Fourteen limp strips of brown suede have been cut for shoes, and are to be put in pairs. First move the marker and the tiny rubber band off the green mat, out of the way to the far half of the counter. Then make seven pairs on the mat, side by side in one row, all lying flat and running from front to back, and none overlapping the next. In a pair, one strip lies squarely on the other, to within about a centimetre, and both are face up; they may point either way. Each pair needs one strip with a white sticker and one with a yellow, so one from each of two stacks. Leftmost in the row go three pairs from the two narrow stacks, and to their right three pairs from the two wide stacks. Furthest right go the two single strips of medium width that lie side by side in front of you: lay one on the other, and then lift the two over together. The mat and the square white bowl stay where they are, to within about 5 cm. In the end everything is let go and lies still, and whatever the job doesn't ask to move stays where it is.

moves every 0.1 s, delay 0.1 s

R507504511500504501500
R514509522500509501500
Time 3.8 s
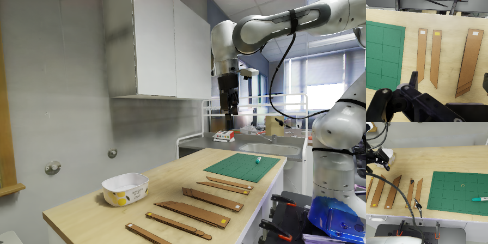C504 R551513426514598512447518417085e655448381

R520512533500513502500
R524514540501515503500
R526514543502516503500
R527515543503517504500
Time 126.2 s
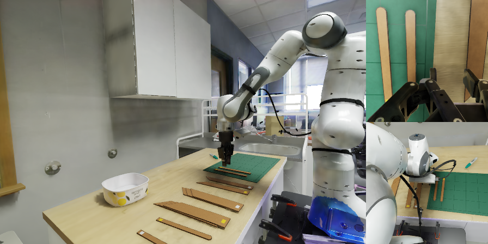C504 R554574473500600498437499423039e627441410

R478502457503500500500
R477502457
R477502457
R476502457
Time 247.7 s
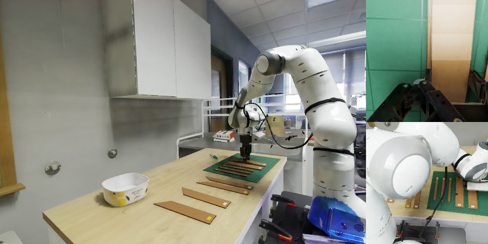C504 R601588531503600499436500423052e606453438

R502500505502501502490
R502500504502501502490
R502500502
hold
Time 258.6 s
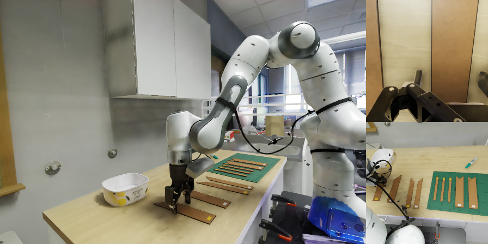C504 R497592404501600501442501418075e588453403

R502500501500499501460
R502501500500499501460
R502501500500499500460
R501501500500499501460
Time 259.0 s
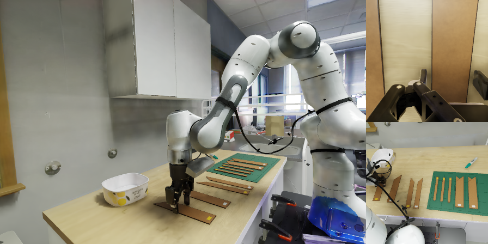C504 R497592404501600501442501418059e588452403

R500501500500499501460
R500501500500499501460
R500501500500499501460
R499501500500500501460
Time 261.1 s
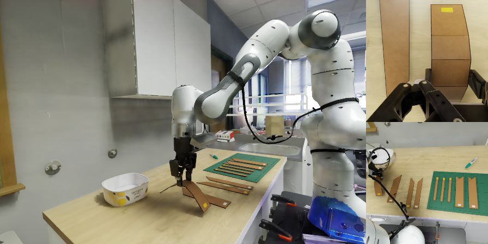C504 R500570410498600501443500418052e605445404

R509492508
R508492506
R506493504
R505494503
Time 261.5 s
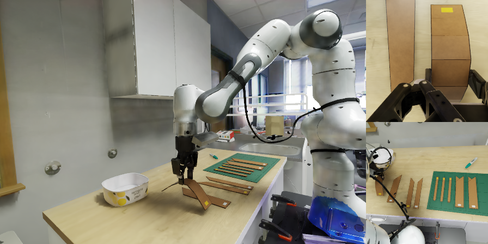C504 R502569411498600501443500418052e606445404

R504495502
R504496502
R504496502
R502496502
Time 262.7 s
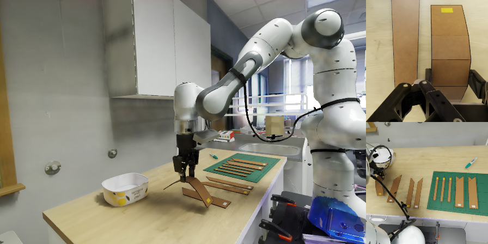C504 R503567412500600501443501418052e608444404

R499502500
R499502500
R499502500
R499502500e497501500
R499502500e497501500
R498502500e497501500
Re498501500
hold
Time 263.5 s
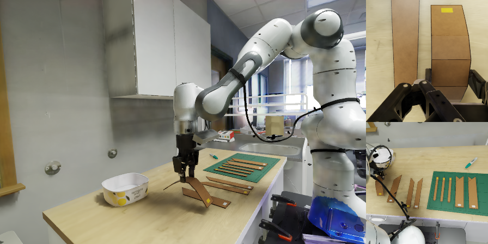C504 R503567412500600501443501418052e607444404

hold
hold
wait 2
R509499510
R518499521
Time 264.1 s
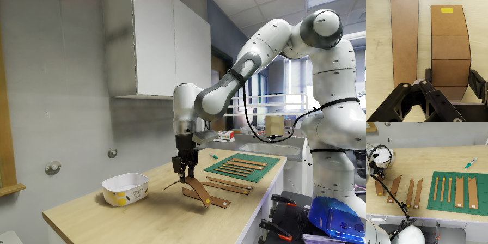C504 R503568412500600501442501418052e607444404

R527499531
R535498536
R540496537500500501490
R542494536
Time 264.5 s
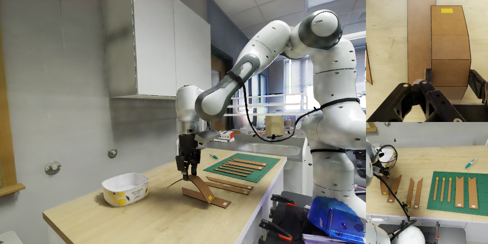C504 R507569421502600500442501419052e609444406

R543493536500501502490
R542494535
R542495535
R541495536
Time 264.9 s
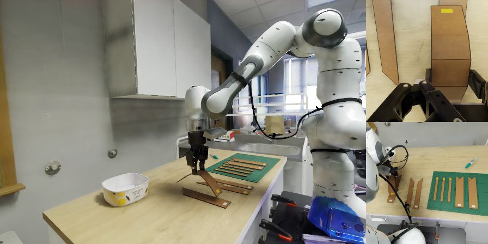C504 R517568432502600499440501420052e615443407

R540496535
R540496536502499502490
R541496536503500502490
R540496535503500502490
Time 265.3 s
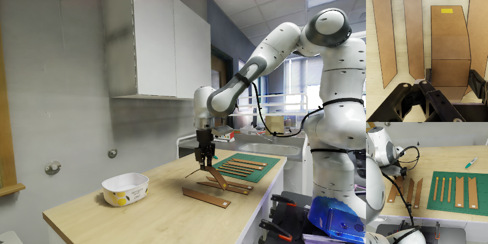C504 R526567444502600498439500421052e621442408

R540496535502499502490
R539496535
R539497535502499502490
R539497535
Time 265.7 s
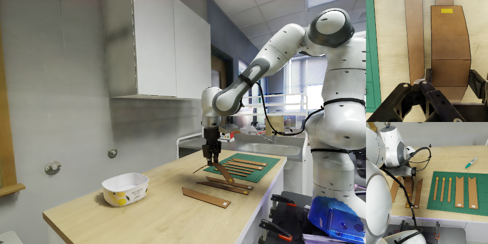C504 R536567455502600499438500422052e626441409

R539497534
R538497533502499501490
R538497533
R538498533
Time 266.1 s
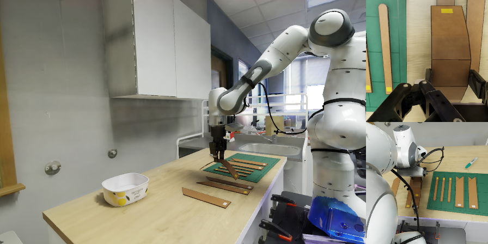C504 R545566467501600499437500422052e630441410

R538498532502499501490
R538498532
R537497533502500501490
R536497532
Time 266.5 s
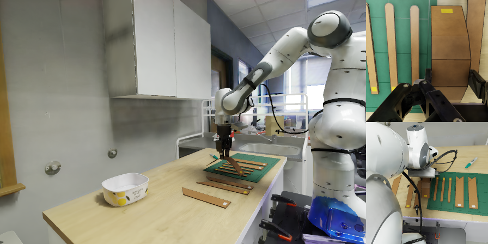C504 R555566478501600499436500423052e632441411

R535496534
R534495536
R533495537
R533496538502499500490
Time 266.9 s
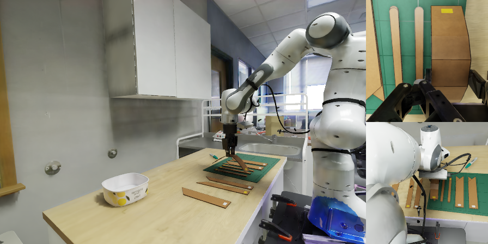C504 R565566488500600499435499424052e634442412

R533498539
R533499539
R533500539
R532501539501499498490
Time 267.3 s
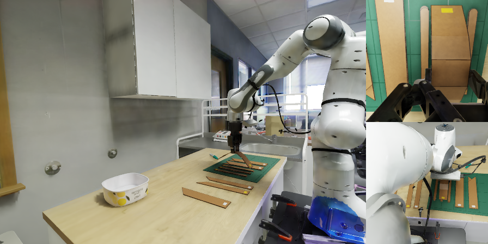C504 R575564499499600500435499424052e634442413

R531501538
R531501539
R531501539
R530501539
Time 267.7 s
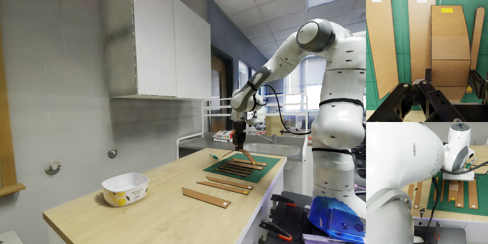C504 R584564510499600501435500424052e631442416

R531501539
R531502540
R531502540
R531502540
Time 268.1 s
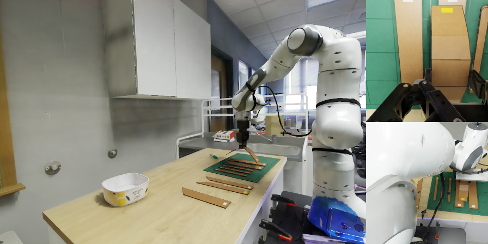C504 R593564521499600501435500424052e627443420

R532502541
R532502540
R532503541
R533503541
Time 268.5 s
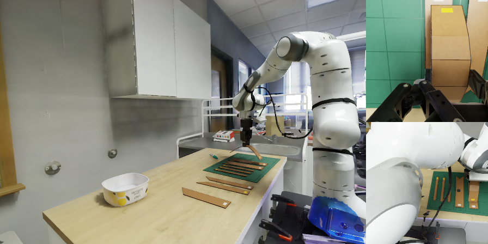C504 R602563532499600501435500424052e621445426

R532504541
R530512539
R528520536
R520535526
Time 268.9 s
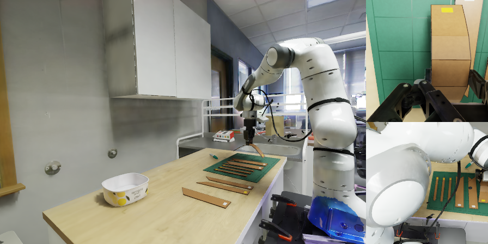C504 R611564542499600501435500424052e615449434

R512544517
R506547510
R503536509
R503530508
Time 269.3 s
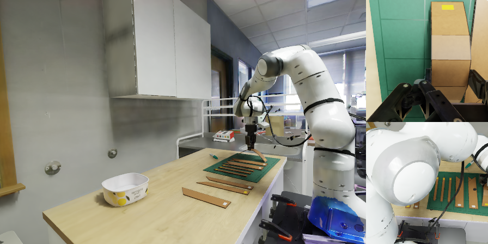C504 R614575546500600499435499424052e609454441

R503524508
R503521507
R503516506
R503514506
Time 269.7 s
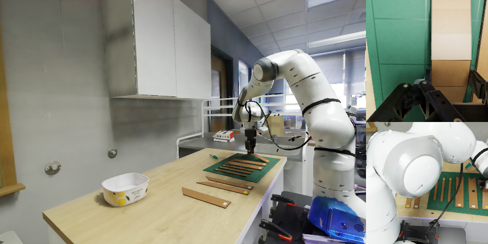C504 R614582546501600499435499424052e606457445

R502512506
R502512505
R503512505
R503510505
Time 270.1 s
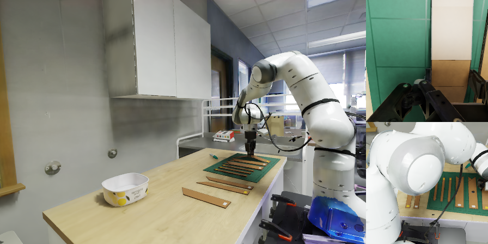C504 R614585547501600499436499424052e606459447

R503510505
R503511505
R502509505
R503507505
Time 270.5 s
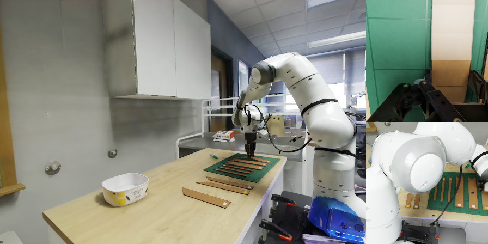C504 R614587547501600499436499424052e605460448

R503505505
R503503505
R502502505
R502502505
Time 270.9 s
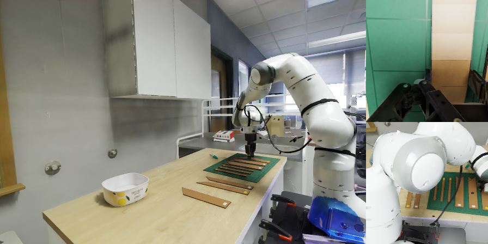C504 R615588547501600499436500424052e605460448

R502502504
R502502502
hold
hold
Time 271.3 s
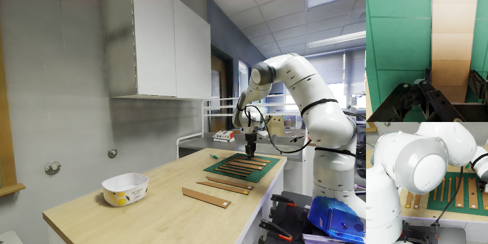C504 R615589548500600500436501424052e605460449

hold
hold
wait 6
R499500499500501500524
R499500499500501500524
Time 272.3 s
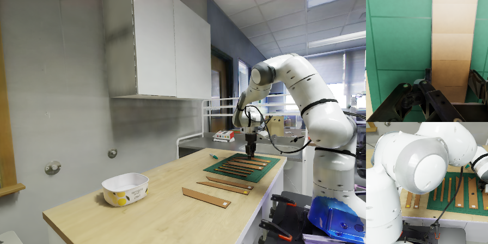C504 R615589548500600501436501423052e605460449

R500500499500501500524
R500500499500500500517
R500500499500500500509
hold
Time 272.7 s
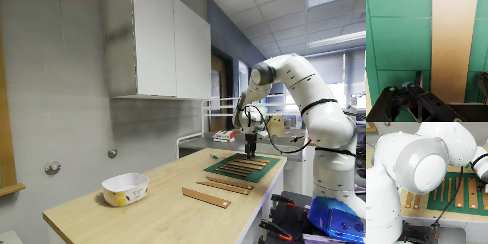C504 R615589548500600501436501424075e605460448

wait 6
R496480495
R493461491
R485456480
R479458467
R473471456
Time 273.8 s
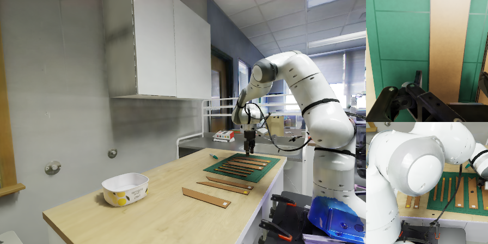C504 R613582548501600503436503423075e606457445

R472483449497501500500
R473490449497501500500
R474493451
R475494453
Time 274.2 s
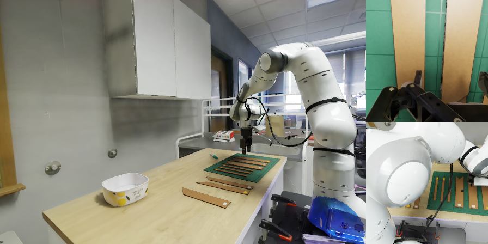C504 R603578536500600501436501423075e610451436

R476494455
R475493455
R475493456
R475493457
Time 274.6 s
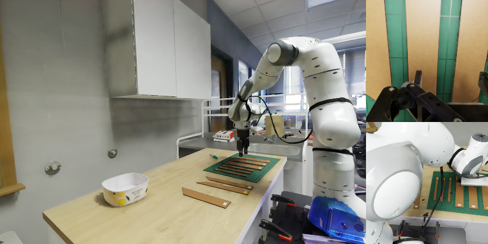C504 R594578524501600500436500423075e614447429

R474493457
R473494457
R473494458501500500500
R473494458
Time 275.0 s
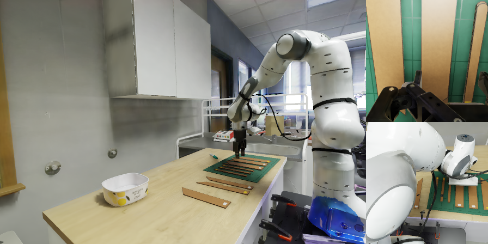C504 R585578513501600500436500423075e619445423

R473494459
R474494460
R474495460
R474495460
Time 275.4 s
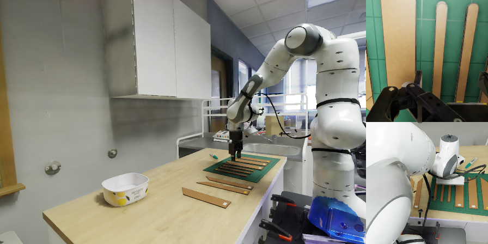C504 R575578501501600500437500422075e623443419

R475495461
R475495462501500500500
R475495462
R475495463
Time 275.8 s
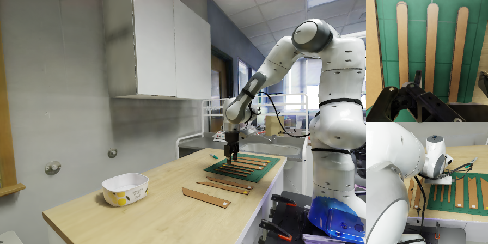C504 R566577489500600500438500422075e626442416

R475496463
R475496463
R475496464
R475496464
